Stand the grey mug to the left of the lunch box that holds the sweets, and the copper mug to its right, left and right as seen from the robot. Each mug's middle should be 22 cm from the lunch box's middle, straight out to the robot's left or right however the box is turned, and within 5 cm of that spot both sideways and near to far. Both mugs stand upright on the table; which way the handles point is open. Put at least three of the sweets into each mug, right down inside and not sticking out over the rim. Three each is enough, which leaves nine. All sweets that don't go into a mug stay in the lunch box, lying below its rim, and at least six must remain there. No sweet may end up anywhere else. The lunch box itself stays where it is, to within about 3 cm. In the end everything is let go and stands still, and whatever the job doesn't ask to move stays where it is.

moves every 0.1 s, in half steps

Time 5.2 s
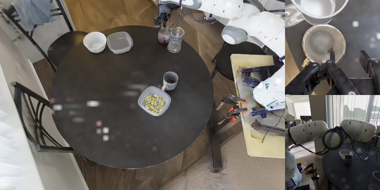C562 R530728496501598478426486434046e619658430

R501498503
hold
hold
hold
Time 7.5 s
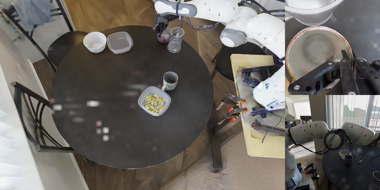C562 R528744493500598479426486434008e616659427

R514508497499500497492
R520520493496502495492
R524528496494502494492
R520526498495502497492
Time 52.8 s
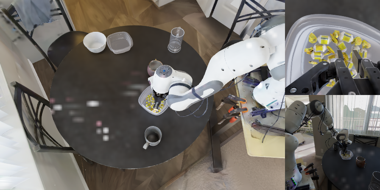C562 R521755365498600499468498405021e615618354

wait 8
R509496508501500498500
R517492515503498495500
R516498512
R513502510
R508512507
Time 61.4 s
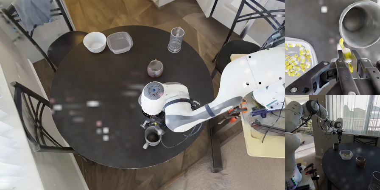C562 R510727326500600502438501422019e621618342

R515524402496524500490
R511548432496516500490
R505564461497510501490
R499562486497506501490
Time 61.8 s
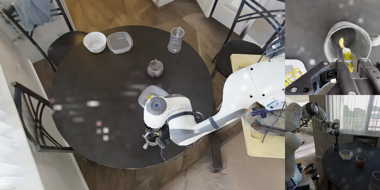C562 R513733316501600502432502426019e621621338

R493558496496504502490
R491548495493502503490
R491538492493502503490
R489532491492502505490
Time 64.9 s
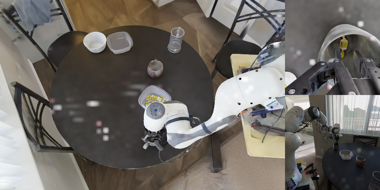C562 R512746316500600500431500428027e618628336

hold
hold
hold
hold
hold
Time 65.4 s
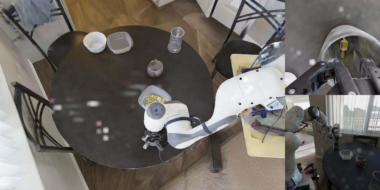C562 R513746315500600500431500428027e618628336

R501480503
R502462501
R506428506
R509400512
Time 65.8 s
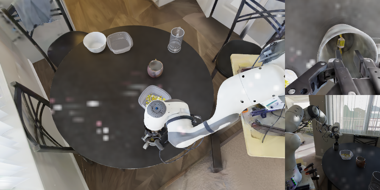C562 R512740315498600498431498428027e619625337

R518410544504512493495
R525432571506524490495
R529468596509538485500
R527494607510550483500
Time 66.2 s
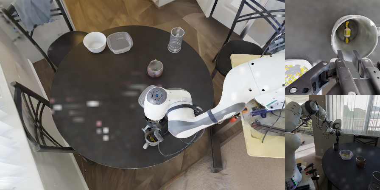C562 R514730323501600499424500435021e622618340

R525508606510556483500
R521512601509558482500
R519510597506560483500
R515510595506560483500
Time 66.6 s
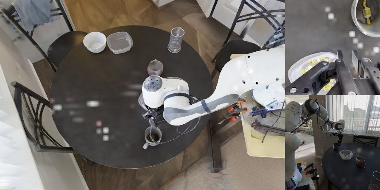C562 R517731339509600501410508458021e621617343

R512510596506560483500
R511512595508560484500
R509516594509560482500
R509520594509560482500
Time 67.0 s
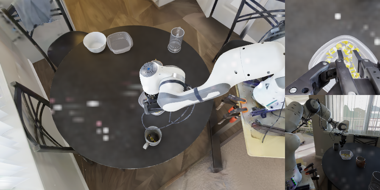C562 R520732353516599499402516485021e618618347

R508530591509560482500
R508538588509560482500
R509558575508544486500
R509574559506526490500
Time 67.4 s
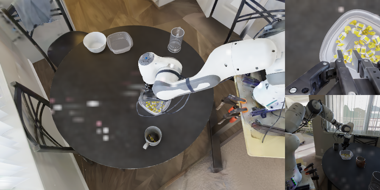C562 R523736365522598495403522508021e616620350

R509572540506514494500e471540513
R508574521505508496500e477536507
R503570507504506498500
R502564501
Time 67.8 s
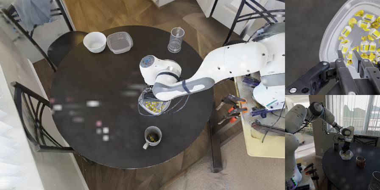C562 R527746370524597496404525512021e613624351

R497554501
R496546502
R496540502
R496534502
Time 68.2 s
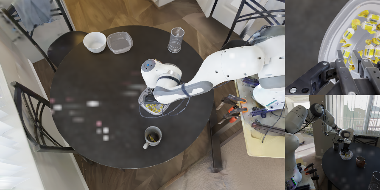C562 R528752370525597496404525512021e612626350

R496532502
R493526503
R496524502
R496524502
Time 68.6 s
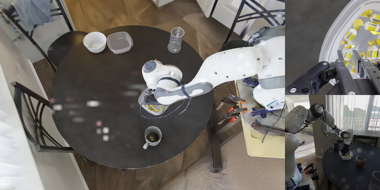C562 R529754370525597496404525513021e612626350

R499526502
R497522501
R495520501
R492516502
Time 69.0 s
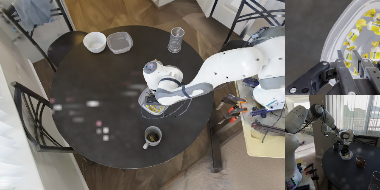C562 R530755370525597496404525513021e612626350

R490512501
R490512501
R490512501
R490512501
R491510504
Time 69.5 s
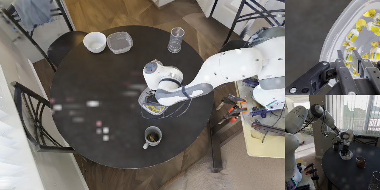C562 R530756370525597496404525513021e612627350

R492508502
R490504501
R493500500
R494498499
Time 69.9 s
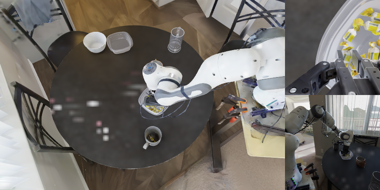C562 R529757370524597496404524514021e611628350

hold
hold
R503498499
R504498500
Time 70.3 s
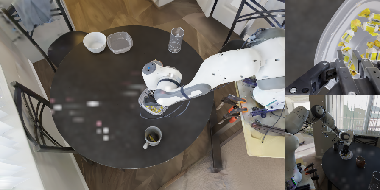C562 R529757370524597496404524514021e611628350

R504498500
R504498500
R504498500
R504498500
R504498500
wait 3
R500504504
R499510506
R499512506
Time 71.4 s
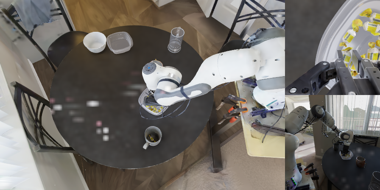C562 R529757370525597496404525514021e611628350

R499518506
R496522502
R497522501
R496520500
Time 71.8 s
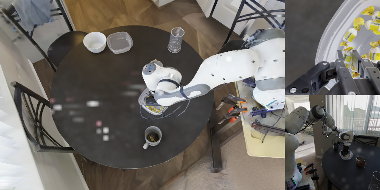C562 R530758370525597496404526515021e610629350

R496518500
R495518501
R495516501
R493512500
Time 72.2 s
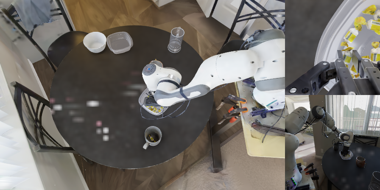C562 R530760371526596497405526515021e610629350

R491510499
R489508498
R489508498
R491506499
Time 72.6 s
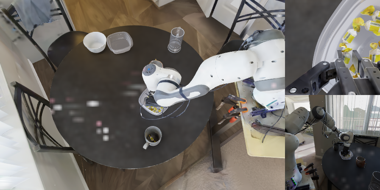C562 R530760370525597496404526515021e610630351

R495504501
hold
hold
hold
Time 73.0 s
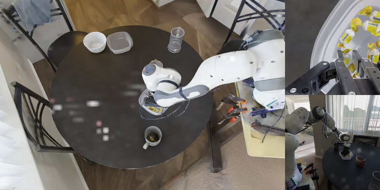C562 R529761370525597496404525515021e610630351

hold
hold
R500502500501498503479
R500502500501500503479
R503500499500500500482
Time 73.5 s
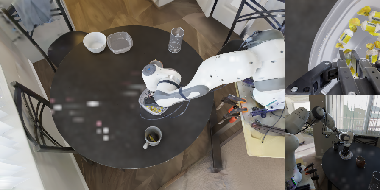C562 R528761371524597496404524514016e610630351

R505500499500500500484
R505500499500500500484
R505500499500500500484
R505500499
R505500499
R505500499
R505500499
R500482500
R495464501
R485428505
R474392508
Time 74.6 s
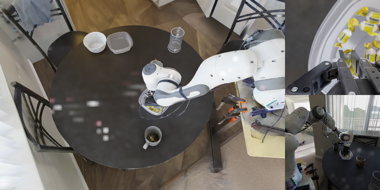C562 R528760370523597496404523514016e610630351

R462362528502500508490
R453346547506500517490
R455354559507500523490
R461368565507498527490
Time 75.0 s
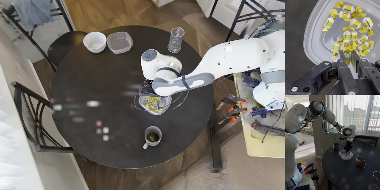C562 R518740376512599497402512515016e614621353

R472394558508498526490
R481412551507498523490
R495440532506498513490
R503462518506498506490
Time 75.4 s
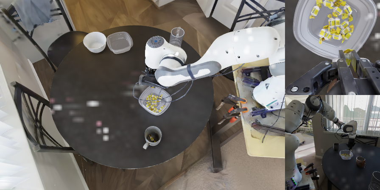C562 R514730383500600498401500515016e618614355

R507476509
R506482506
R506482506
R505480508
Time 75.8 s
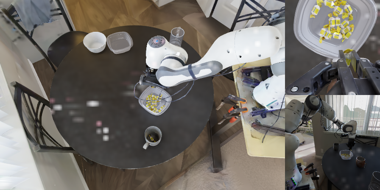C562 R514730383500600499401500515016e618613355

R503480507
R502484504
R504490500
R505496499
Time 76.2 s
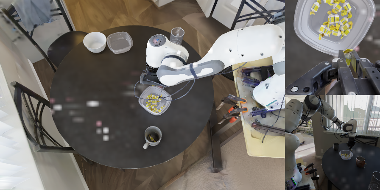C562 R514727384499600501401499513016e619612355

R504500498
R504502498
hold
hold
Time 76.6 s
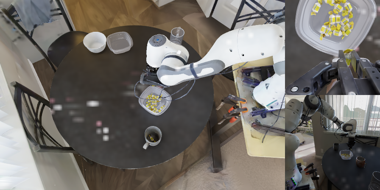C562 R515727384500600501401499514016e620612355

hold
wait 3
R495500481
R496500460
R493500433
